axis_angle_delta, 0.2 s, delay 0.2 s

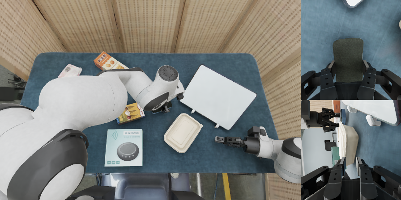R 349 -355 59, 16 95 -26, -4 -26 -96, 22. L 517 -71 38, 0 0 -100, -92 -40 0, 49. Camera 225 -23 839, 37 1 -93, 6 -100 1

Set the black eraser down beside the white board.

right position: 0.0 0.0 0.0; rotation: 0.74 0.06 0.67 0.2; gripper: 2.2
left position: 0.9 -0.7 -1.0; rotation: -0.16 0.16 -0.97 0.8; gripper: 3.9
